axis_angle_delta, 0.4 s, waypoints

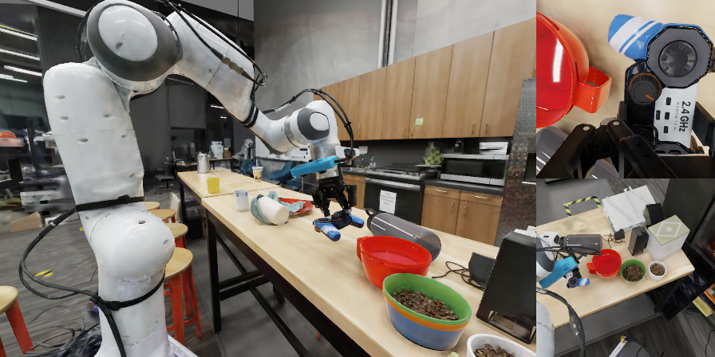R 310 407 101, 21 -13 -97, -91 34 -25, 59. Camera 440 -202 320, -50 85 -15, 87 50 -3

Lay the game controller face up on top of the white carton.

position: 0.1 0.2 -0.1; rotation: -0.77 0.59 0.26 0.4; gripper: 1.8
